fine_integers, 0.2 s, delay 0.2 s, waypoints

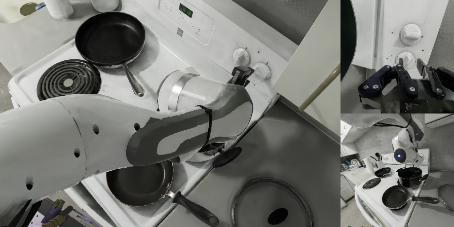R 732 -262 230, 94 -20 -27, 28 4 96, 36. Camera 260 -288 825, 40 23 -89, 49 -87 0
73164,-26157,23031,14409,12924,8632,3589

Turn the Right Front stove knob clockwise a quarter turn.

73091,-22106,23053,6438,17337,2137,3639
